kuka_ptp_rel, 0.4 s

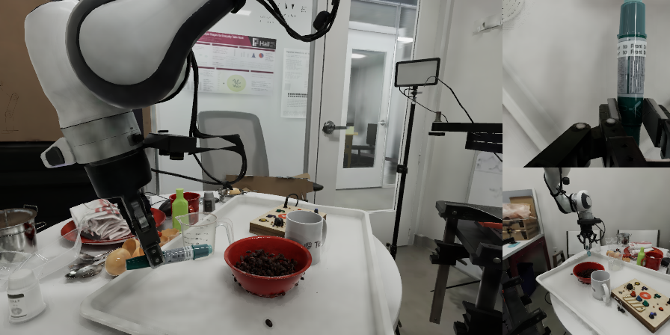R joints 12 61 11 -71 -21 116 -25, 647 204 103, -18 -21 -96, -82 57 3, 22. Camera 357 495 315, 39 -90 -18, -91 -40 2

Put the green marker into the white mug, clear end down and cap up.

PTP_REL {A1 -19.19, A2 -14.32, A3 9.28, A4 -18.30, A5 8.32, A6 7.10, A7 -27.43}
GRIP(0.2)
